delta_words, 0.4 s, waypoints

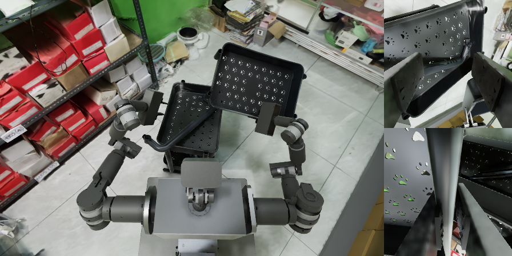R 319 925 635, -44 66 61, -25 57 -79, 9. L -149 825 612, 35 78 52, 34 -63 70, 48. Camera 1430, 0 86 52, 100 0 0

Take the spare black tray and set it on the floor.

R left 158 up 23 away 39 tipaway 12 cw 2 tipright 5 close 9 L right 108 up 9 away 9 tipaway 14 ccw 5 tipright 7 close 1
